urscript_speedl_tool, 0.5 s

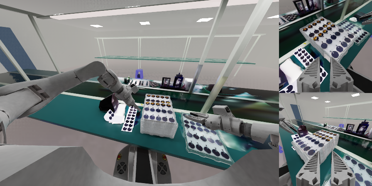R 364 430 414, -42 47 77, 88 0 48, 50. L -14 429 489, 43 85 30, 56 1 -83, 44. Base. Camera 658, 0 51 86, 100 0 0

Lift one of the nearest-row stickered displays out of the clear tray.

speedl(in_tool([0.000, 0.000, 0.000, 0.00, 0.00, 0.00]), a=5) # right
rq_move(147) # right
speedl(in_tool([0.027, 0.091, 0.095, 0.07, 0.17, -0.14]), a=5) # left
rq_move(159) # left
set_base([0.000, 0.000, 0.000])
